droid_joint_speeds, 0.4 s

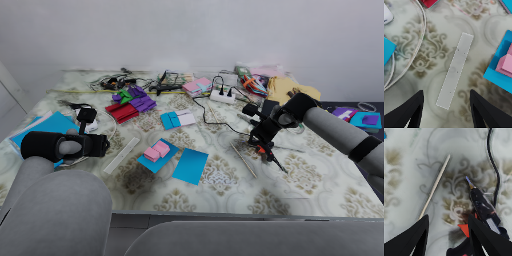R joints -23 42 -30 -105 8 61 -41, 541 -181 99, 24 29 -93, 76 -65 -1, 43. L joints 22 41 31 -133 36 68 -12, 473 370 142, 65 -5 -76, -8 -100 0, 50. Torso joints 667. Base. Camera 63 60 643, 70 0 -72, 0 -100 1

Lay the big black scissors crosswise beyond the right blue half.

[0.00, 0.00, 0.00, 0.00, 0.00, 0.00, 0.00, 0.51, 0.00, 0.00, 0.00, 0.00, 0.00, 0.00, 0.00, 0.42, 0.000, 0.049, -0.014, 0.000]
